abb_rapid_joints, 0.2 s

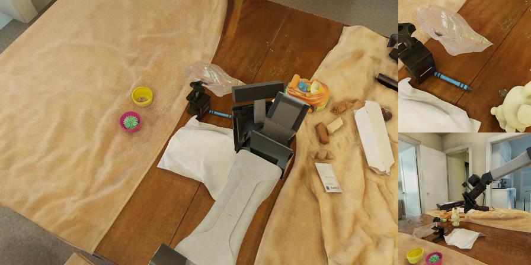R joints 1 108 86 -27 -28 -29, 476 72 132, 58 48 -66, 65 -76 2, 34. Camera 142 -6 752, 40 25 -88, 53 -85 0
MoveAbsJ [1.4,107.9,86.2,-26.6,-28.0,-29.0], vmax, fine, tool0;
g_MoveTo 34.4;

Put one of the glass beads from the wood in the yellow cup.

MoveAbsJ [-3.3,113.1,86.7,-24.7,-33.4,-33.1], vmax, fine, tool0;
g_MoveTo 35.2;
